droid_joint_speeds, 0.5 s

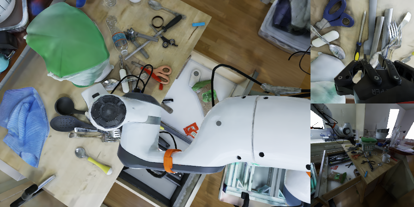R joints -12 20 16 -109 -9 146 5, 699 32 88, 30 2 -95, -5 100 1, 41. Camera 497 25 754, 3 -12 -99, -97 -26 0

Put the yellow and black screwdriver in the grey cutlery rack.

[-0.10, -0.01, 0.03, -0.05, 0.08, 0.08, -0.21, 0.53]
